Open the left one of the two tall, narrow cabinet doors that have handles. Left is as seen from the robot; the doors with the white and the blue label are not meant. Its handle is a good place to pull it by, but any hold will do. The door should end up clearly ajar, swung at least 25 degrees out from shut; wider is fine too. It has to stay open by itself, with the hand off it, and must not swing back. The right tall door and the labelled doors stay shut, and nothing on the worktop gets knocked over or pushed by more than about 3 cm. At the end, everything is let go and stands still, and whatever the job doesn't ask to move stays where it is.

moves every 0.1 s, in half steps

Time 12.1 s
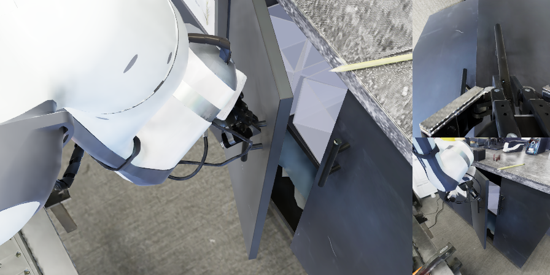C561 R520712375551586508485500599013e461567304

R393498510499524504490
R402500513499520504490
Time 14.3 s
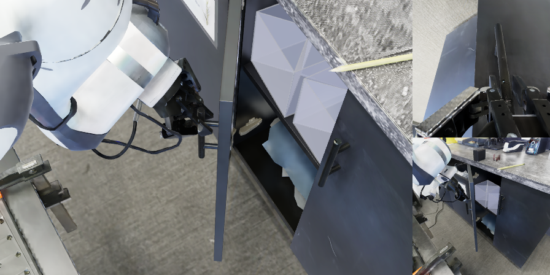C561 R504712376551586497506500600028e456563309

R484464502500500506540
R472436503501500510540
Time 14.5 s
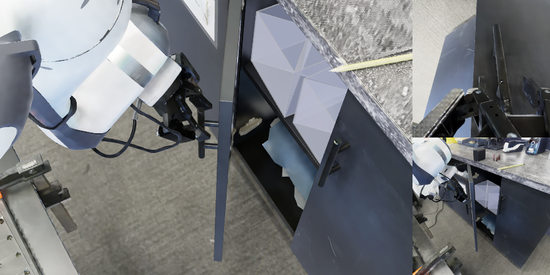C561 R503711376551586497506500600047e456563309

R463410499500500515537
R455396493498500515524
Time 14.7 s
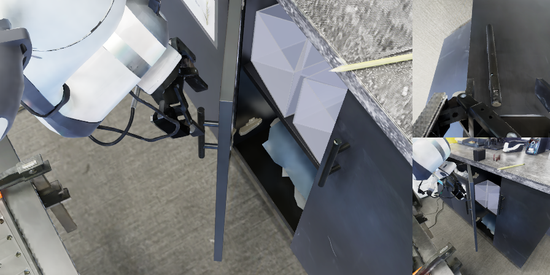C561 R502706379548588498506499600077e455559309

R450390482498498517512
R458418474497498513500
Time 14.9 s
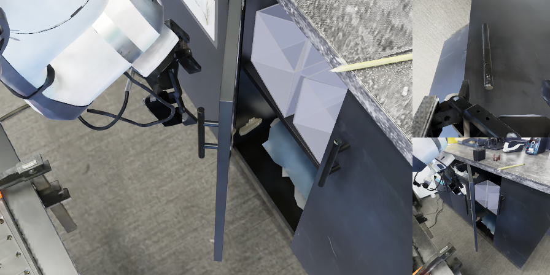C561 R499699381545589499506498600084e453554307

R469446469496498509500
R477474467496500507500
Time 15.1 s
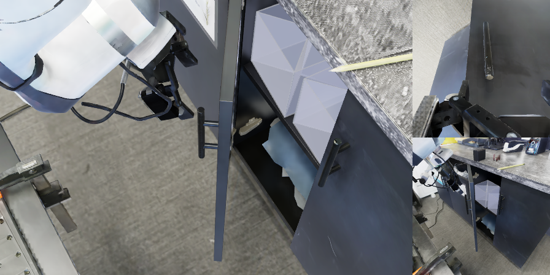C561 R498695380545589499506499600084e452550305

R478488473496500507500
R480492478497500505500
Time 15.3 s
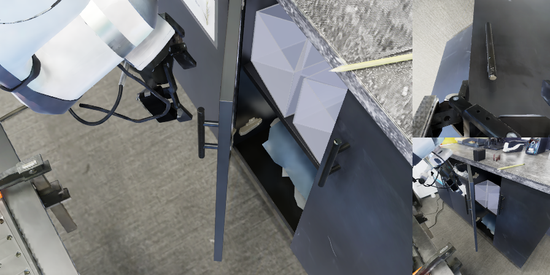C561 R498695379544590498506499600084e452550305

R483490482
R488488485
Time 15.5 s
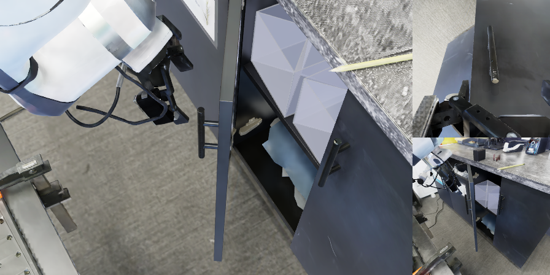C561 R496696378543590498506500600084e452549305

R493486487
R498488492
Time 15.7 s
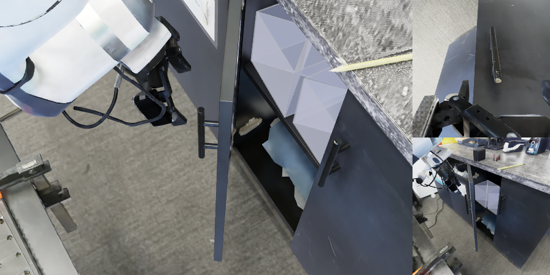C561 R496695377542591497506500600084e452548304

R499492496
hold
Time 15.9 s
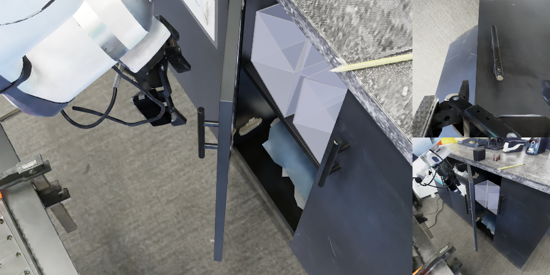C561 R496694376543590497506500600084e451547303

hold
R501504504
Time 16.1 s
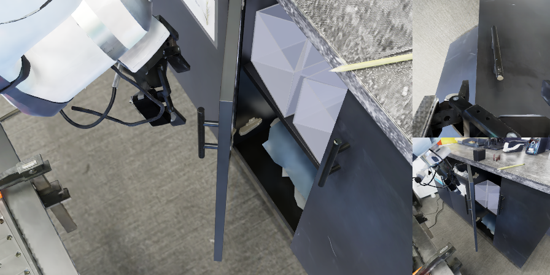C561 R496694376543590497506500600084e451547303

R501504504
R501504504
R501504504
R501504504
R501504504
R501504504
R501504504
R501504504
R501504504
R501504504
R501504504
R501504504
R501504504
R501504504
R503504503
R503504503
R503504503
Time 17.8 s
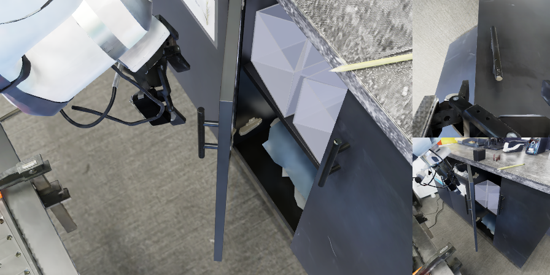C561 R496694377542590497506500600084e451548303

hold
hold
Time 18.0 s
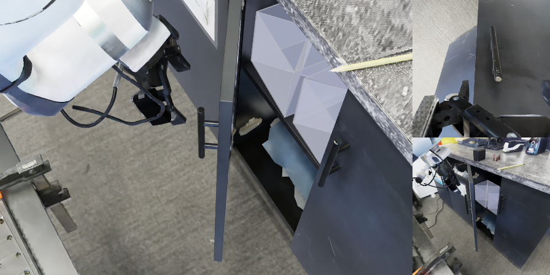C561 R496694377542591497506500600084e452548304

hold
hold
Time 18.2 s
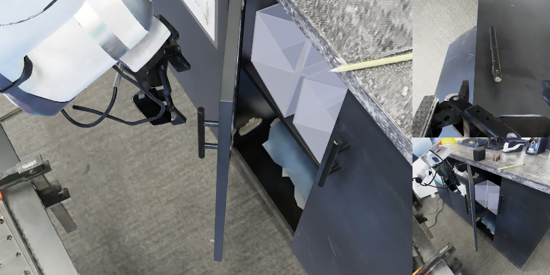C561 R496694377542591498506500600084e452548304

hold
hold
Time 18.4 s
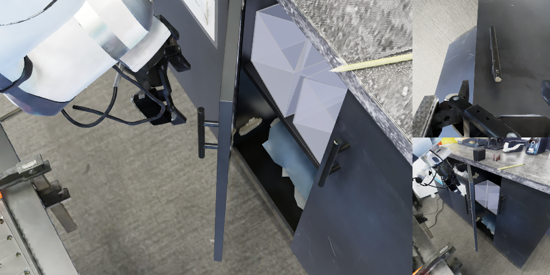C561 R496694377542591498506500600084e452548304

done
